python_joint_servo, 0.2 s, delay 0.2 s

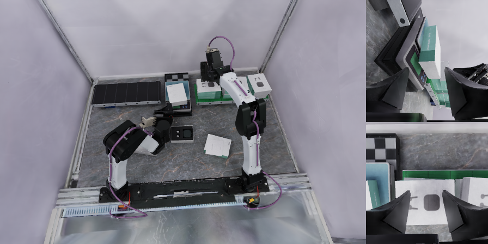R joints 15 123 114 -34 11 10, 556 -175 177, 75 1 -66, 1 -100 0, 60. L joints -43 115 39 67 -47 -83, 406 62 106, 99 7 -10, 12 -21 97, 67. Camera -175 2 968, 50 -2 -87, -6 -100 -2
right.servo_j([0.270, 2.150, 1.993, -0.593, 0.198, 0.179])
right.gripper.move(0.060)
left.servo_j([-0.750, 1.998, 0.685, 1.176, -0.819, -1.447])
left.gripper.move(0.067)

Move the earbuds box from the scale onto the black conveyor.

right.servo_j([0.271, 2.150, 2.002, -0.596, 0.202, 0.184])
left.servo_j([-0.806, 2.122, 0.791, 1.255, -0.931, -1.578])
